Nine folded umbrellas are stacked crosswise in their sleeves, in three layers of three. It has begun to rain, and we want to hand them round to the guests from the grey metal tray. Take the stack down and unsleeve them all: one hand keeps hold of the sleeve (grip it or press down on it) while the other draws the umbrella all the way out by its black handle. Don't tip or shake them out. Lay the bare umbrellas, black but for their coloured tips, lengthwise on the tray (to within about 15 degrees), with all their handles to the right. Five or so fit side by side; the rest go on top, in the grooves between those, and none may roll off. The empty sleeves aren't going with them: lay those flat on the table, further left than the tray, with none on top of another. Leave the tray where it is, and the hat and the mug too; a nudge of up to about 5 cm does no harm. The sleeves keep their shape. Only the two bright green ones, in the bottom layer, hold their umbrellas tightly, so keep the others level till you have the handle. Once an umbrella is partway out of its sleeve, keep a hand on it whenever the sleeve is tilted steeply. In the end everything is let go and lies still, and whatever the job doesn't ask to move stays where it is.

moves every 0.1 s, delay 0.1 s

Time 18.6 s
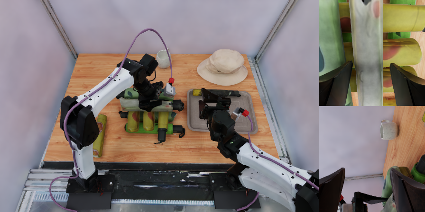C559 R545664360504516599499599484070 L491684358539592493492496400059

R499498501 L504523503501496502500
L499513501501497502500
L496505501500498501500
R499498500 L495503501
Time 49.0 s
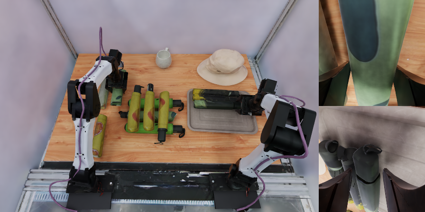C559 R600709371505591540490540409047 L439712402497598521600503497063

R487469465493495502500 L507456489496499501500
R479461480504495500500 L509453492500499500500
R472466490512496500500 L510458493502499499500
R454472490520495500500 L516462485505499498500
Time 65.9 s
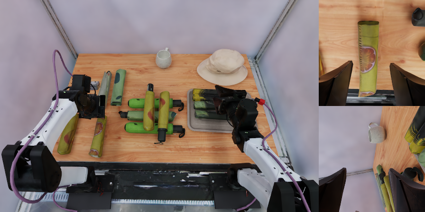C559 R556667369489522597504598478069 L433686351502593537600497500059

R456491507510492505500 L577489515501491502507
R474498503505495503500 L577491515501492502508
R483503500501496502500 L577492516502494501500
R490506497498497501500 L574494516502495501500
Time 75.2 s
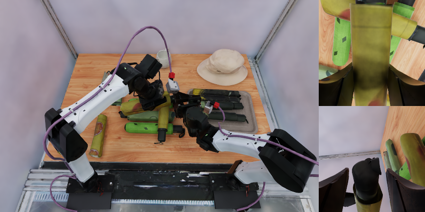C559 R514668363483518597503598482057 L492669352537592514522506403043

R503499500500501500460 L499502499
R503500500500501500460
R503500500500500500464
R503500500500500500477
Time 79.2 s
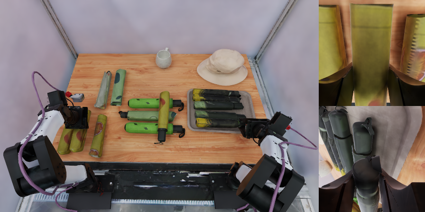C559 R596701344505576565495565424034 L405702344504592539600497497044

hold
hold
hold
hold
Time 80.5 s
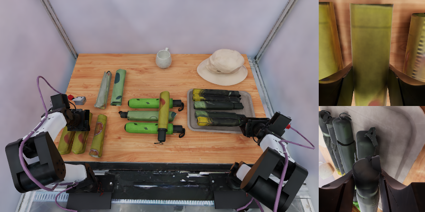C559 R598707346506575566495567426034 L406711343505593537600496497044

R496517494499500500514 L498506507503501501516
R497508495499500500508 L498501505503501501516
R490502483496498503507 L502493497499501499515
R482500471493496505500 L505485490496500498500
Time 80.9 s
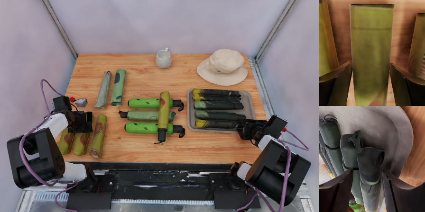C559 R597709346504575567494567426042 L406712343505593537600496497059

R485489463493497504500 L504467490496500498500
R488480461494498502500 L502449495498499499500
R493482475497505499500 L504444504501497502500
R494488490499510497500 L509451505500495503500
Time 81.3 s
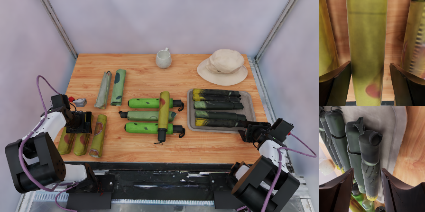C559 R597700340506572569491569428042 L406702341505594534600495498059

R486490508505513497500 L528466500494494502500
R481488521510516496500 L543474497490494501500
R475482528516517496500 L558471500490494502500
R476475532520520496500 L565468503490494502500
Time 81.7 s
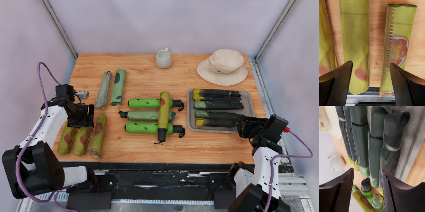C559 R585690348510561579492579440042 L421693342503596528600497498059

R475468536523522497500 L571468506491494502500
R476464539525523498500 L573469507491493502500
R471464540526523499517 L574474507492493502500
R469462540528523499517 L575477507493493502500
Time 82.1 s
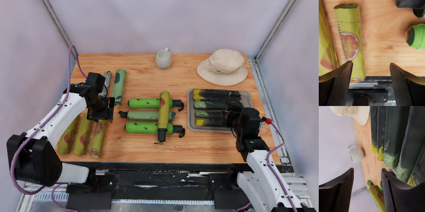C559 R570682359513546588489589456045 L443685345503598521600498496059

R462461541528522497525 L575482507495493501508
R458456543529520496513 L576485507496494501508
R461456540527518496509 L577490507497495501510
R465464535523516496500 L578493508498496501505
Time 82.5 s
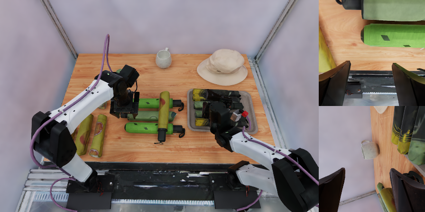C559 R549677373519529594491596472070 L469682347503599516600498496067

R480476522516513495500 L577497508498497500500
R488487513510510494500 L574499508499497500500
R501496504504509493500 L562499508500498500500
R506502499501507493500 L551499507
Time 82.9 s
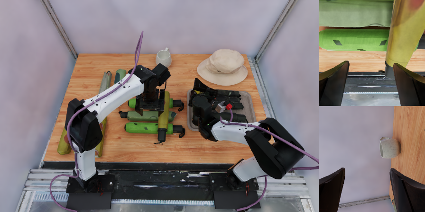C559 R540672381524516596489598486070 L495683350504599515600496495070

R509505496499506493500 L532497504501499500500
R509507495498506492500 L519496504
R509508495497505492500 L506495501
R509509495497505492500 L502494501
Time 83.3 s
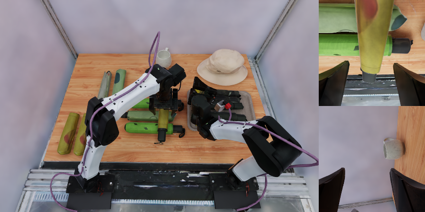C559 R540671381525515596489599487070 L504684352505599514600496496070

R508509495497505492500 L501495500
R508508495497505493500 L500495500
R507508495497504495500 L501495500
R506508497498502496500 L501495501
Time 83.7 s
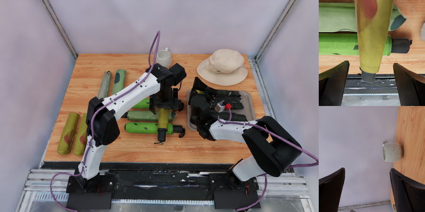C559 R541671381528515595493599487070 L504684352505599514600496497070

R504507497498501497500 L501496500
R502506498
R501504499
R500503499
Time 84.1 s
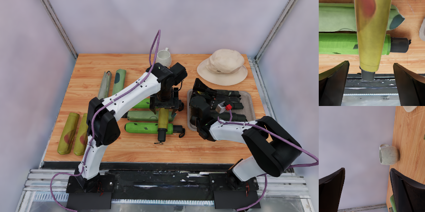C559 R542672380530515594495599486070 L504683351504599515600497496070

R500502499
hold
hold
hold
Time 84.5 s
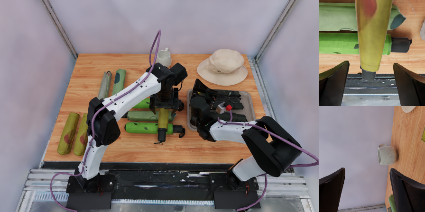C559 R543673380530516594496599485070 L504683352504599515600497496070

hold
L505508508503502497500
L509515515505503494500
L507532516504503495500
L504545514502503497500
L501542511501503498500
L499537511501502499500
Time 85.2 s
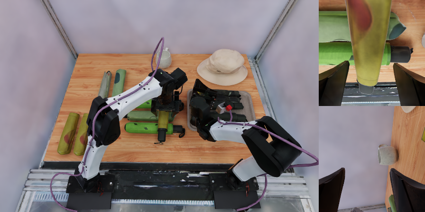C559 R543673380530516594496599485070 L505694353505599516600496495070

L498528509
L497522506500501500500
L496512502
L496505500499501500500
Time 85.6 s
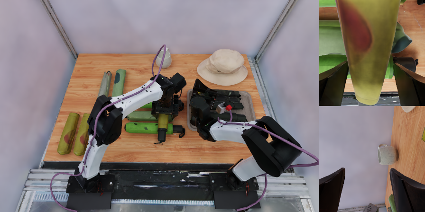C559 R543673380530516594496599485070 L506700354505599516600496495070

L495503499
L495503499
L495503499499501500460
L495503499499501500460
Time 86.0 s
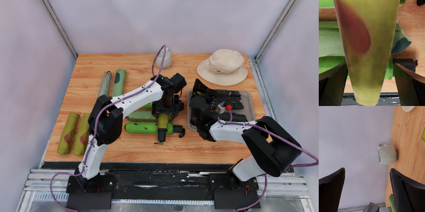C559 R542673380530516594495599485070 L506700354505599517600496495060

L495503499499501500464
L500503499499500498481
L500503499499500498481
L500503500499500499481
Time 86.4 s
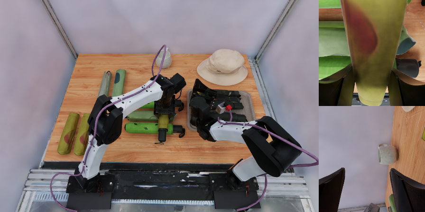C559 R542673380530516594495599485070 L504700354503599517600498494044

L494493494497500501490
L489483488495500504490
L489467490494496503490
L491452492493491501490
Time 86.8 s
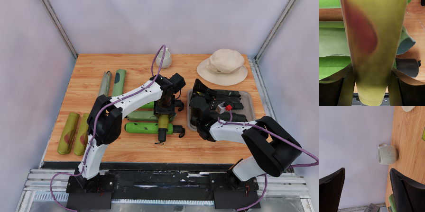C559 R542673380530516594495599485070 L504699353503599515600498494043

L494445506496481495490
L498445522502471490490
L495454539507458484490
L491461549510449481490
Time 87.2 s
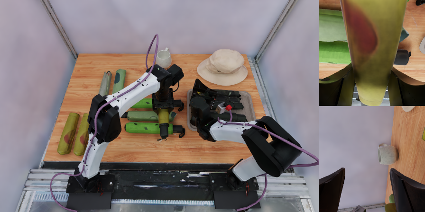C559 R542673380530516594495599485070 L503688358506599513599492515043

R501500500 L484465554513443482490
R502500500500501500500 L480463557517440483490
R496501500500503500500 L479457554519439485490
R491502499500504500500 L479450552522439486490
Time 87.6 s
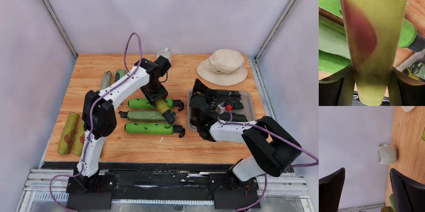C559 R542673380530516594495599485070 L495691372504598520576484563043

R474503499500504500500 L481446549523444487490
R459504500500504499500 L481446545523448489490
R455504501500502500500 L486450536520461492490
R459503501500501500500 L490452530518471493490
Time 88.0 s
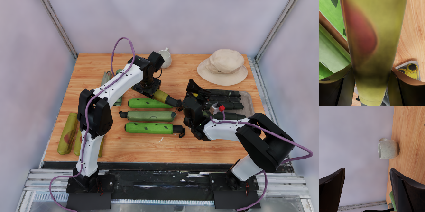C559 R530673380528516595494599485070 L490688383496595531539473588043

R480503501 L494453523516482495490
R493502502500504499500 L497453519515488495490
R498502501500503499500 L500454517514492495490
R498501501 L501455515514495496490
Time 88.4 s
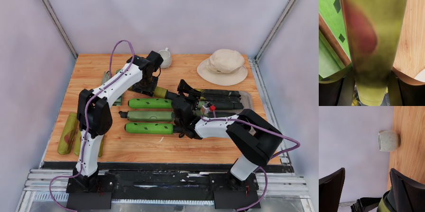C559 R526674380528516595494599485070 L488688385493594533528470591043

R498501501 L501455515513496496490
R498501501 L501455515513496496490
R498502501 L501457513513497496490
R499502500 L500464509510498497490
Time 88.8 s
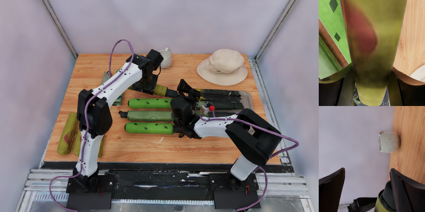C559 R525674380530515594494599486070 L488683387493592538525465590043

L500475504507499498490
L501487503504500499490
L501502501
L501510500
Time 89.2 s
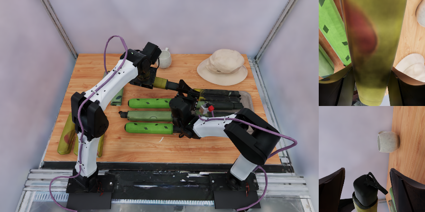C559 R525674380530516594495599485070 L488674389495589545522457587043

L501511500
L501511500
L500510500
L500510500
L500510500
L501510500
L500510500
L500510500
L500508500
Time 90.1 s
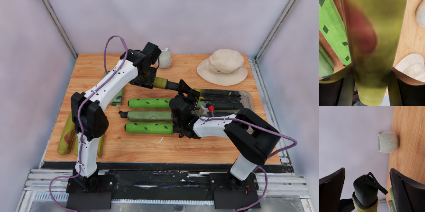C559 R525674380530516594495599485070 L488675389495589545522458588043

L501505500
L500502500
hold
L500497500
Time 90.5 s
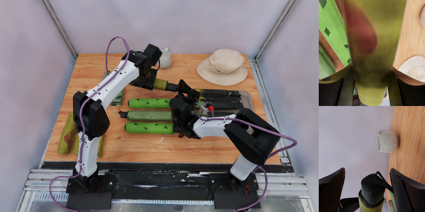C559 R525674380530516594495599485070 L488677389494590544523459588043

L500497499
L500497499
L500497499
L500497499
L499497499
L499498500
L499498500
L500498499
R493500502501500501494 L500498499
R485500505502500503494 L500498500
R478506507501500501488 L500498500
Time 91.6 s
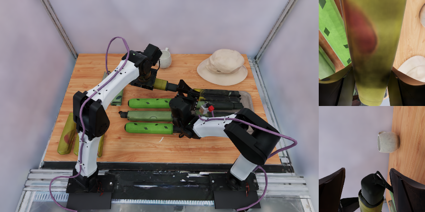C559 R525674380530515594495599486065 L488677389494590544523459588043

R472511508499499499492 L500498500
R474510505499499499494 L500498500
R479506503 L500498500
R487502502500499500500 L500498500
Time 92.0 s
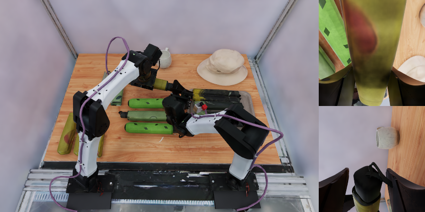C559 R517676383530515594495599485057 L488677389494590544523459588043

R492500501 L500498500
R495501501500498500460 L500498500
R496501501500499500460 L500498500
R496501500500499500464 L500498499
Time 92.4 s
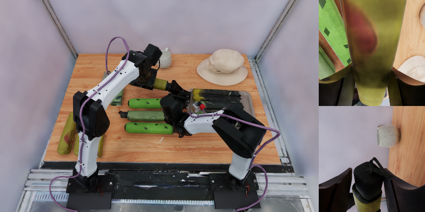C559 R516676383529515594494599486040 L488677389494590544524459588043

R496503500499499499471 L501498500
R496502500499498499471 L501498500
R496502500499498499471 L501498500
R500499500500497500490 L497496503501501498490
R503496500501496501490 L494494507502503497490
R516496498501495501490 L482494509502504497490
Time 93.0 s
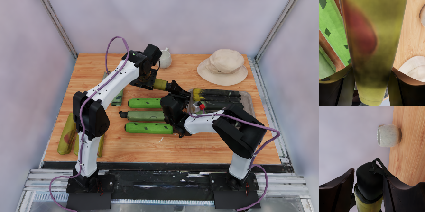C559 R516676383529515594495599486040 L488677389494590543523459588043

R527495494501494501490 L469494512503504497490
R546495489501494501490 L449492515504504498490
R563492488502497501490 L428488521505502500490
R570494488501498500490 L418487523505502502490
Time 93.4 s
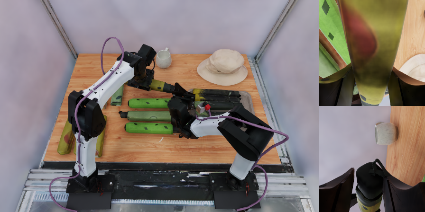C559 R525677380522516596494599485040 L481678390501591542525459588044

R570499487500498498490 L418491520504503503490
R566514487492497494490 L426500514502508505490
R560526485486494492490 L436507506498513505490
R550522488482489499490 L448518493491524505490
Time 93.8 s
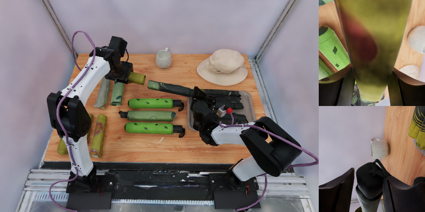C559 R550686374526527593505595471040 L455671398498587549525453585044

R536501493486485511490 L459534479483534505490
R535484500489484516490 L461542474480542506490
R537487499487483516490 L458545473478546507490
R542489500487482515490 L455547476479549508490
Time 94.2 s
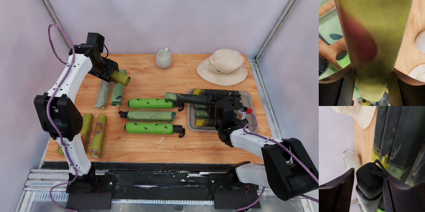C559 R569692370520548585500587451040 L439673397503590543550461577044

R546487502487482514490 L454550478479550509490
R553481510491485512490 L453551478480551510490
R558479519494486509490 L453551479481552510490
R551483528498488507490 L450550482483551512490
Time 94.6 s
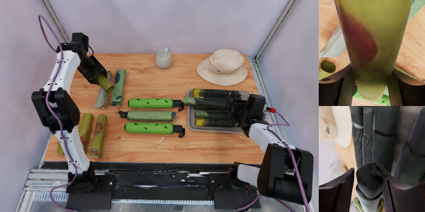C559 R593696367514569571494572431040 L422680396505594533581477553044

R544488533501489505490 L448551485485550514490
R524485530506491504490 L453552488487546513490
R510482526509492503490 L458552491490542512490
R500479518510494502490 L468554493491533508490
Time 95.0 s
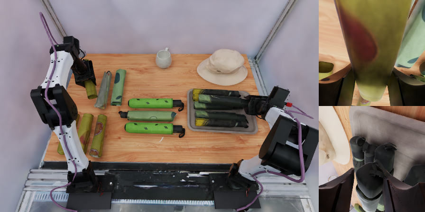C559 R607699372510575565493566425040 L408687395502597526598493517044

R498477516510495502490 L476559492491525505490
R497477515510495502490 L488556487489515501490
R497477515510495502490 L497551484488509498490
R497477514510495502490 L501543486488505496490
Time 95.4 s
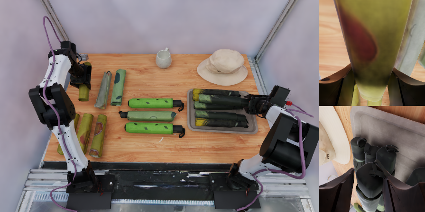C559 R607699373510575566494566425040 L401694394500597525600500500044

R497478514510495502490 L503537487489503496490
R497479513510496503490 L503535487489502496490
R496481512509497503490 L503534487490502496490
R496484511508498503490 L504534487490502495490
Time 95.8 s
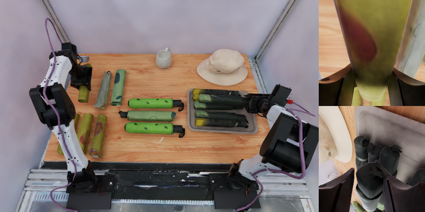C559 R607697374507573568496569427040 L401695394500597525600501499044

R498487509506499502490 L504534487490502495490
R500490507505501501490 L504532487490501496490
R502494504503502501490 L504525489492501496490
R502497502 L504511494496501497490
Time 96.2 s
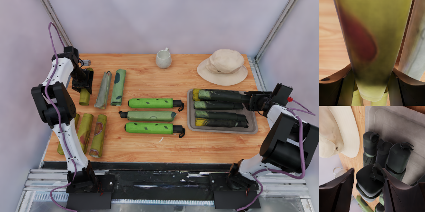C559 R606694377505569572496573431040 L401703391502599517600499498044

L503500498
R500501498 L502494499
R501502497 L501494499
R501502497 L501495499
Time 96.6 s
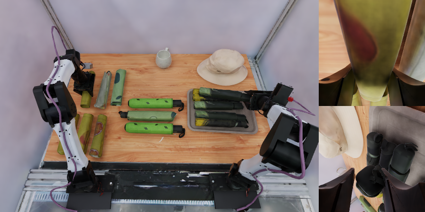C559 R606693377505568573494573432040 L402704391504599516600497497044

R500502497 L500495499
R500502498 L500495499
R500502498 L500495500
R500502498 L500495500
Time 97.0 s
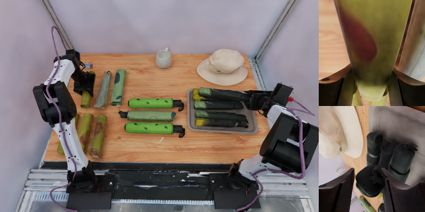C559 R606693377505568573494573432040 L402704391504599515600497497044

R500502498 L500495501
R500501498 L500495501
R500501498 L500495501
R504503508501502498490 L498501505503500501490
R507504518503503497490 L496507510505500501490
R507515530503503497490 L496518509504500501490
R509526541503504497490 L495528508504500501490
R506529539501503498490 L497528505502500501490
R502526531500501499490 L498526503501500500490
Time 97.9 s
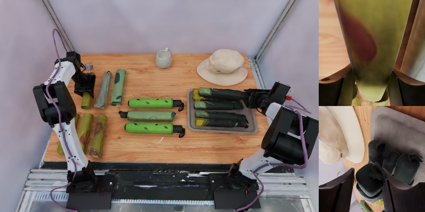C559 R608699384506568573494573432039 L402709390504599516600497497044

R501517515499500499514 L499514504501500500516
R500511506499499499509 L500509503500500500516
R497506492497497500508 L502497495497500499515
R493505480494496500500 L503487488494500499500
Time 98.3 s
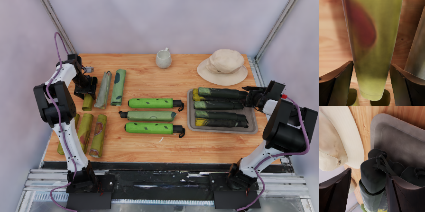C559 R608701387506567574493574433049 L402710390504599516600497497058

R493494470495496500500 L503470489495500499500
R491484462497495500500 L502453495
R483478470504495499500 L504453506503504500500
R475482480508495498500 L508460511507508500500
